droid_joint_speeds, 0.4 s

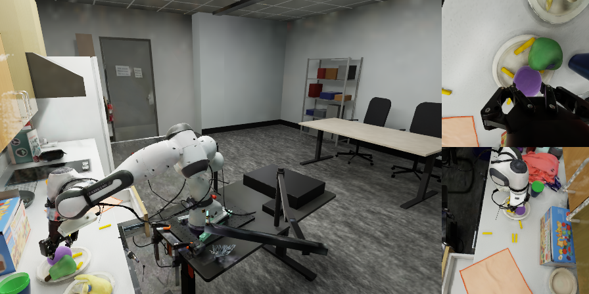R joints 61 55 -72 -110 65 125 24, 651 -19 36, 17 -4 -98, 87 46 14, 60. Camera 701 971 716, -63 -72 -30, -75 66 0

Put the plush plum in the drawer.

[0.15, -0.14, -0.24, -0.06, -0.14, -0.15, -0.02, 0.78]
